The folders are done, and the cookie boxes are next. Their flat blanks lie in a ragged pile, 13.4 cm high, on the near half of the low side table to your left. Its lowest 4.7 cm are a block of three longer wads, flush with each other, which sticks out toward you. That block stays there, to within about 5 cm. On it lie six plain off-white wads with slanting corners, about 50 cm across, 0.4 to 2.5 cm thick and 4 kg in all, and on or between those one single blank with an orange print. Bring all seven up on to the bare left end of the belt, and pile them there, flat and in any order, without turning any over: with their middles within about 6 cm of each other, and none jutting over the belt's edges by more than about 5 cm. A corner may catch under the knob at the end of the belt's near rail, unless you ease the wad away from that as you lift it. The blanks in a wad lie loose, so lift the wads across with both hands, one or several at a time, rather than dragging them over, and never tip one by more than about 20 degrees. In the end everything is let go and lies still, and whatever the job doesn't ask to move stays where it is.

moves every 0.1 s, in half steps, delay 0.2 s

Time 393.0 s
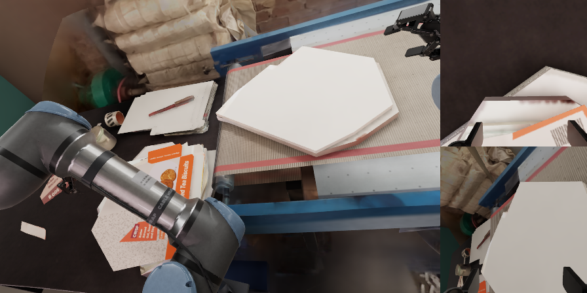C546 R564614405442548566556582490088 L274680400500600500539500592087

R463502501 L518496481508498498484
R455500503496496501500 L523494478510498498490
R463500501 L519496483508498498500
R463500501 L520496481510498498500
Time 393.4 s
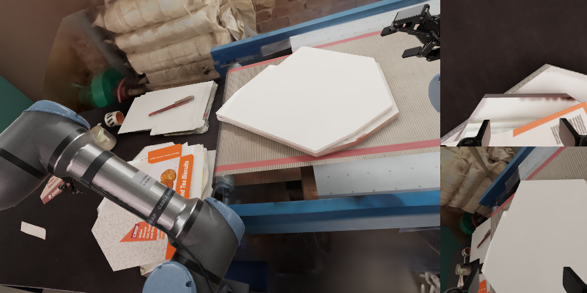C546 R562614405442548565556582489088 L275680399501600502539498592073

R462500503496496501500 L522494480510500498500
R457500502 L523494478510500498500
R453500503494496501500 L527494475512500497500
R451500503494496501500 L527494475512498497500
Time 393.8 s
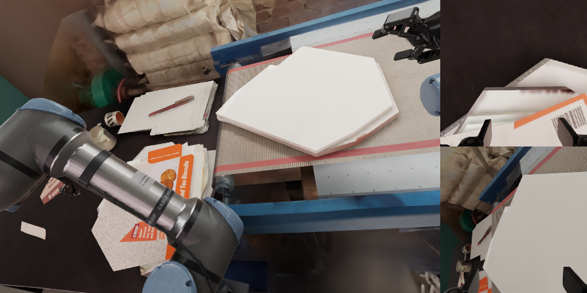C546 R557615405440549564556582489088 L278680396502600505538494592071

R450500504494496501500 L529494475512498497500
R450500504496496501500 L529494475512498497500
R449500502496496501500 L529492475512498497500
R449500502496496501500 L529494475512500497500
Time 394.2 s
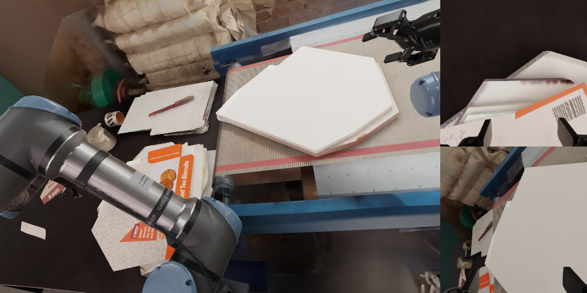C546 R552615405439550562555582488088 L281679393503599510538490592071

R449502502494494501500 L528494473512500497500
R449502502494494501500 L528494473512500497500
R449504502494494501500 L528494473512498497500
R447506502494496501500 L528494473511498495500
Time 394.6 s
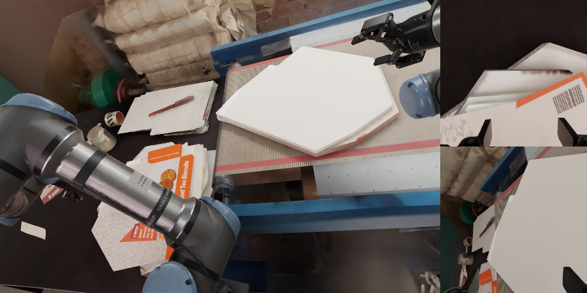C546 R546615405438551560555582487088 L285678390505599515537485592071

R447506502494496501500 L529494475511498495500
R449506502496496501500 L529494475511498495500
R450506504496496499500 L527494475512500497500
R462504503 L520496481510500498500
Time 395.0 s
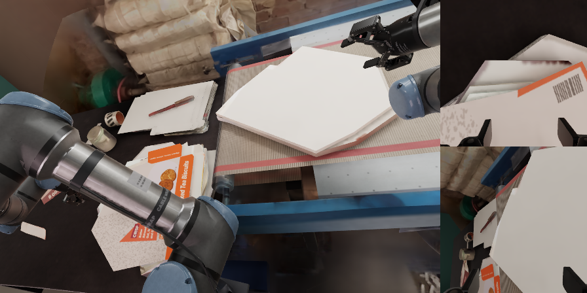C546 R540615405436552557555582487088 L288677387506598519536480591071

R462506503496496499500 L520496481510500498500
R459506502 L522496478510500498500
R455506503494496501500 L523496478510498498500
R453506501494496501500 L527496475510498498500
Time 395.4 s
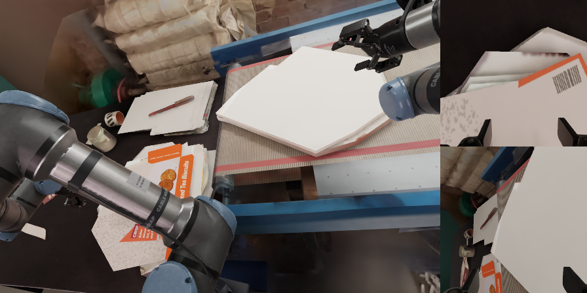C546 R535615406436553556555582486088 L291677384507597523536475590071

R451506502494496501500 L527494475512498497500
R449506502494496501500 L529494475512498497500
R449508502494496501500 L528494473512500497500
R449508502494496501500 L528494473512500497500
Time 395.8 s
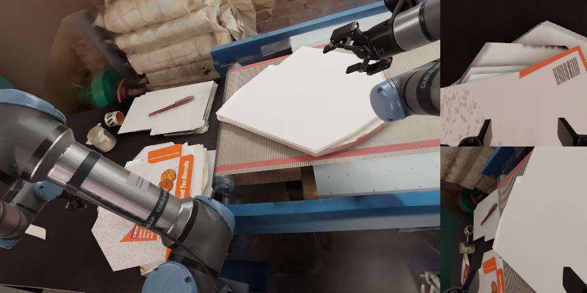C546 R529616406435554553555582485088 L294676381508596528535471589071

R461506501 L522496480508500498500
R461506501 L520496481508500498500
R459506502496496501500 L522498480510498498500
R455508501496496501500 L523498478510498498500
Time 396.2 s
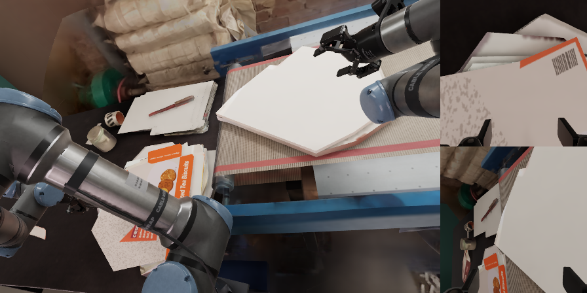C546 R524616406433554551555582485088 L298676378510594532534467588071

R453508501496494501500 L525496475512498497500
R451508502494494499500 L526496473511498495500
R451508502494496499500 L528496473511500495500
R449508500494496499500 L528496473511500495500
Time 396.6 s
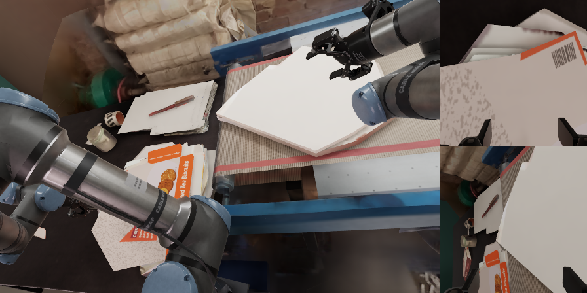C546 R519617406432555549555582484088 L301676375510593536533463587071

R449508500494496501500 L528496473512500497500
R461508501 L522496480510500498500
R461508501 L522498480510498498500
R461508501496496501500 L522498480510498498500
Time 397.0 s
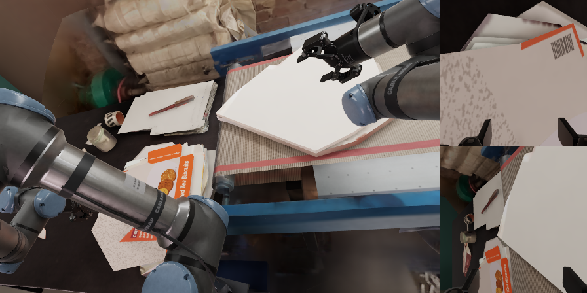C546 R513618406432556547555582483088 L304675372512591540532458585071

R457508500496496501500 L523498478510498498500
R453508501496496499500 L525498475510498498500
R451510500494496499500 L527496475510500498500
R449510500494496499500 L526496473512500497500
